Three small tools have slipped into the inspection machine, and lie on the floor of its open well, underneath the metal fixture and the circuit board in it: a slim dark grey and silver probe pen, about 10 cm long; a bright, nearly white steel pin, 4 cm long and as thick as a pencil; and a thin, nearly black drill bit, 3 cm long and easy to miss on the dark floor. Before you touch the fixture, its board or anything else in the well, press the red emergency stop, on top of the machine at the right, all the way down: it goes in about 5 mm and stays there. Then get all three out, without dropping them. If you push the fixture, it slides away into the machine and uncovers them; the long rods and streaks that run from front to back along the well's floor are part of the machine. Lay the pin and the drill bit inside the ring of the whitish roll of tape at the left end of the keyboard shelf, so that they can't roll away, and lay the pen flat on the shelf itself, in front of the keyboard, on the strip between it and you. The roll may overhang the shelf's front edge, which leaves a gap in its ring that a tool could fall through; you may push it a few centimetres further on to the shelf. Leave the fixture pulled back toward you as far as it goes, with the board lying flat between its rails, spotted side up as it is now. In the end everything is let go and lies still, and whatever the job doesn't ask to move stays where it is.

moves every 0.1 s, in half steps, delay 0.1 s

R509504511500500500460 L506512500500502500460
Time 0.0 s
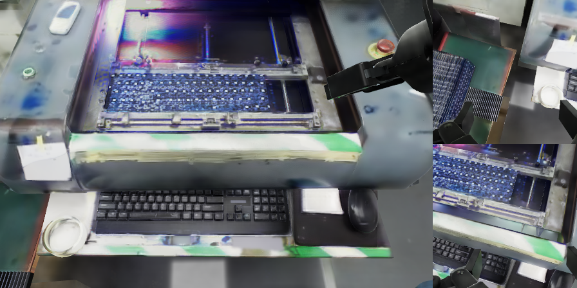C557 R552584331482587547594501533087 L394587280486589544595499531088

R518508524501502498460 L512526502498502499460
R539520556502504499460 L527560502498506499460
R555528580505506497460 L539586503496508501460
R577538605506506495460 L552616501494512500460
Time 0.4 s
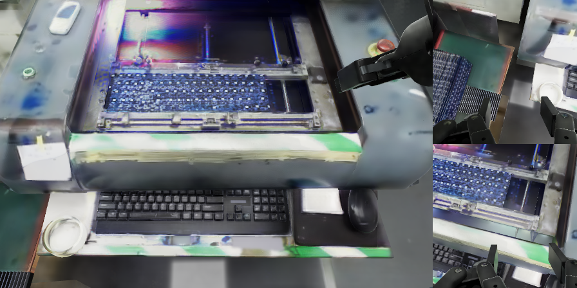C557 R558587339484586549595500531045 L397597281488589544596499528045

R582542615506506495460 L558626503494514500460
R587544620506506495470 L560632503494514498470
R585542620507508496484 L561632504494514500485
R585540620507508496495 L560632503492512500495
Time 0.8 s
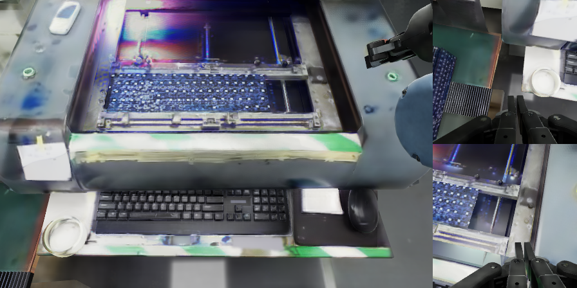C557 R572594358488585552596497528002 L407618281491591541598500520002

R587542620507508496500 L560634502492512500500
R587540620506506495500 L560634503494512498500
R587542620506508495500 L561634504494514498500
R579540612506506495500 L555622504494514498500
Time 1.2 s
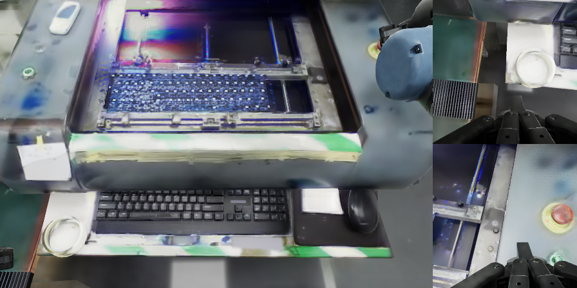C557 R589602382494582556597492522000 L419645282495593537599500511000

R574542602507506498500 L549612502494512500500
R555540575505504497500 L535580500496508501500
R539544556 L525554499
R521538534 L510520501
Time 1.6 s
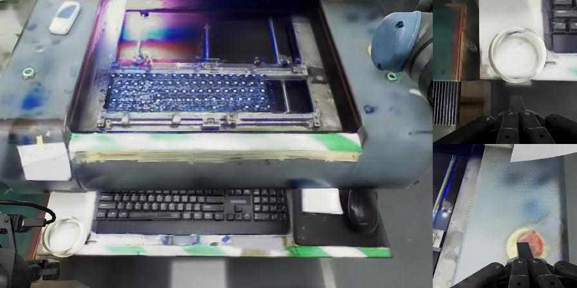C557 R600610397497581559598490519000 L426661282497594535600501505000

R517534526 L504508501
R509518513
R505508506
hold
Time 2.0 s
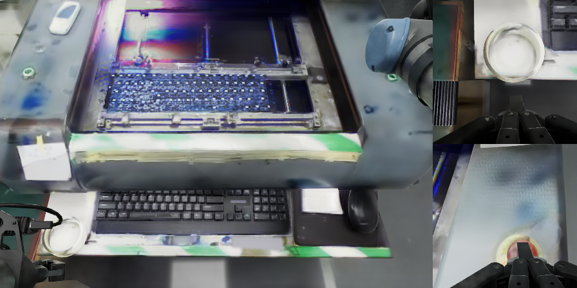C557 R602614401497581559598490519000 L427663282498594535600501505000

hold
R500502500
R500504500
R500508500
R500508500
R501510502
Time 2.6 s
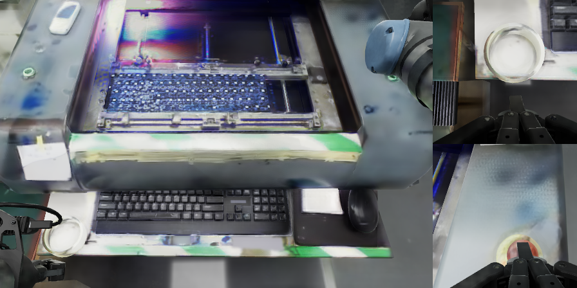C557 R602615401497581559598490519000 L427662282498594535600501505000

R501508502
R500510500
R500508500
R500510500
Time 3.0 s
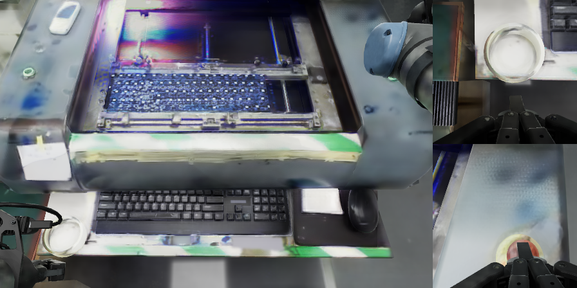C557 R602616401497581559598490519000 L427662282498594535600501505000

R499508502
R500510500
R500512500
R500512500
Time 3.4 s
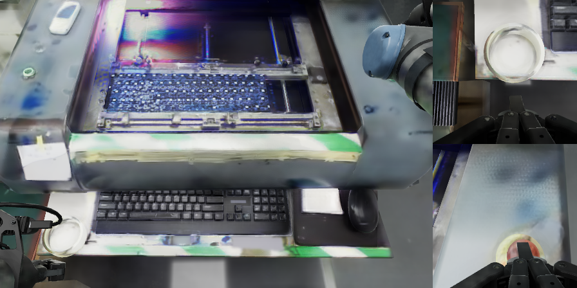C557 R602617401497580559598490519000 L427662282498594535600501505000

R500512500
R500512500
R500512500
R501510498
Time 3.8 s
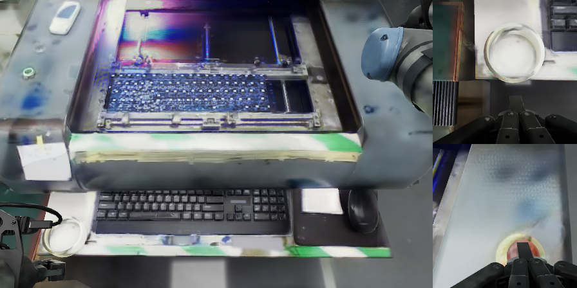C557 R602617401497580560598490519000 L427662282498594535600501505000

R501512498
R500500500500500500500
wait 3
R496490493 L499514502
R492478485 L499526504
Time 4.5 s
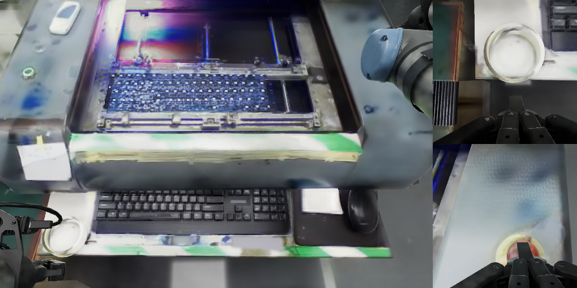C557 R602617401497580560598490519000 L427663283497594535600501505000

R469472465494502500500 L500546506
R451474449487504500500 L501552511
R420488427475506501500 L500542515
R405502415468508501500 L501522519
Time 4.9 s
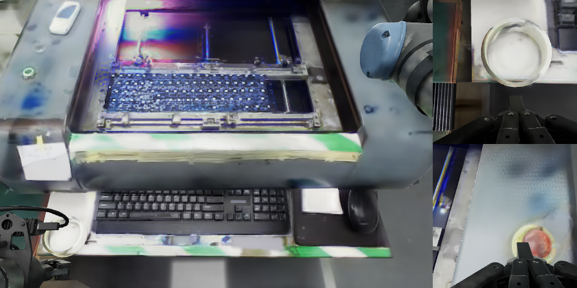C557 R594613393498584554598491518000 L427671285497594535600501505000

R389512404462510501500 L500506521
R390510402464510502500 L499500523
R388510401462510501500 L498500512
R387508403462510501500 L499500504
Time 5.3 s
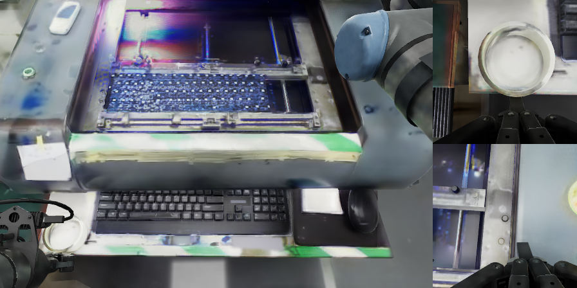C557 R574615375500595532599496513000 L427672288498594534600501505000

R385508402462510501500
R385508402464510502500
R397516412466510502500
R407524421468510503500
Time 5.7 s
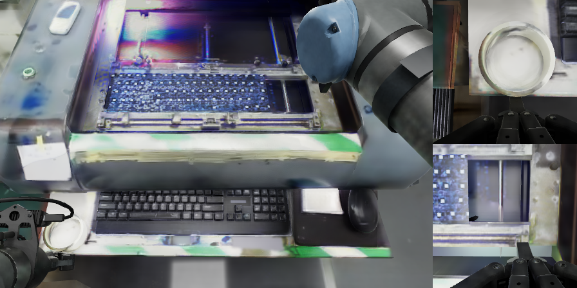C557 R556617359500599511600499508000 L426672288498594535600501505000

R431550446477506501500
R445572460484502499500
R468582480490500499500
R479576487494500500500
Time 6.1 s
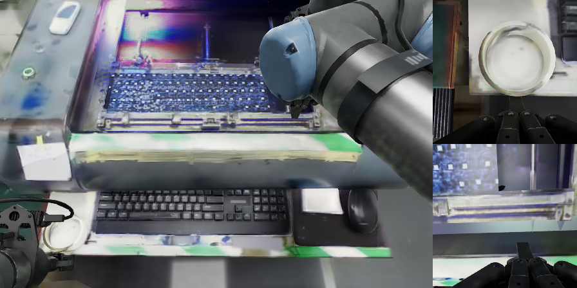C557 R542628348500600496600500505000 L426672288497594535600501505000

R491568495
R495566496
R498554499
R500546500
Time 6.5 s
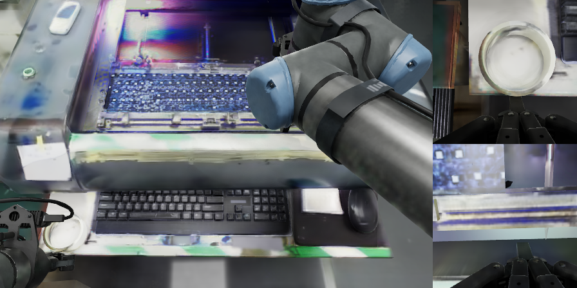C557 R541640348500600495600500505000 L426672288498594535600501505000

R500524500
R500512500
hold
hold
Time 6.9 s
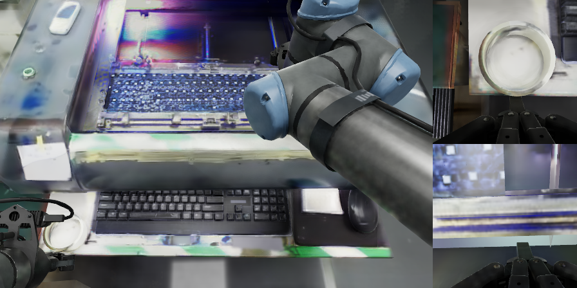C557 R541643348500600495600500505000 L426672288498594535600501505000

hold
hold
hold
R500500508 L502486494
